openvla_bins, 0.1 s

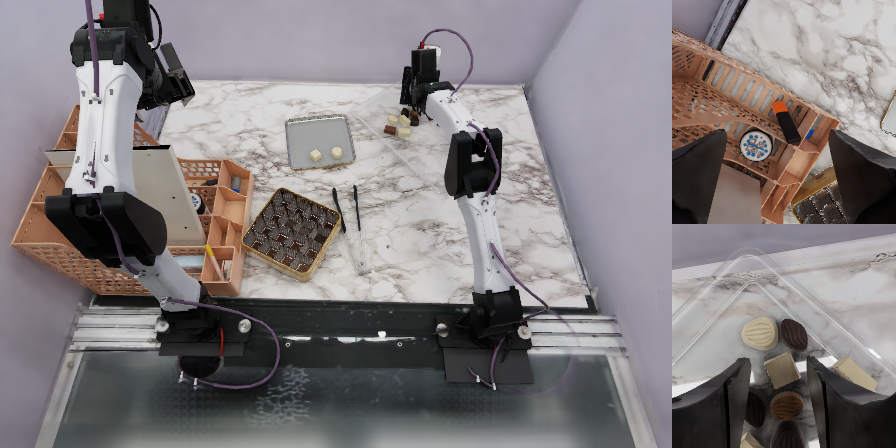R 237 -380 1116, 10 -44 89, 99 12 -6, 44. L -354 -238 750, -33 -12 94, 87 -44 25, 86. Camera 839, 0 -48 -88

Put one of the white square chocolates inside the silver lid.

128 128 128 128 128 128 132 128 128 128 128 128 128 253
